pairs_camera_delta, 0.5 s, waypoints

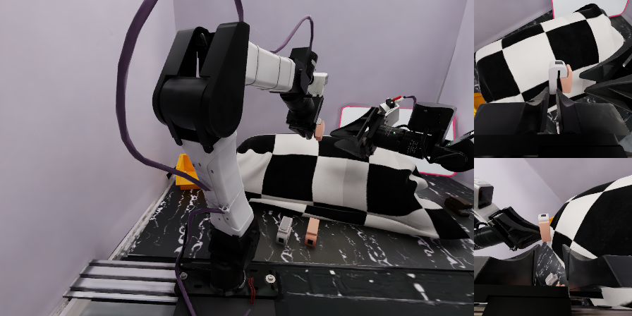R 288 -57 632, -65 -32 69, 52 49 71, 50. L 207 -76 653, 49 23 84, 81 22 -54, 13. Camera 406, 1 -93 -37

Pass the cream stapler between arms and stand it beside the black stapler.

R: position x=+0 y=-16 z=-5 rotation rx=+2.8 ry=-0.2 rz=+3.2 grip=+1 | L: grip=-13
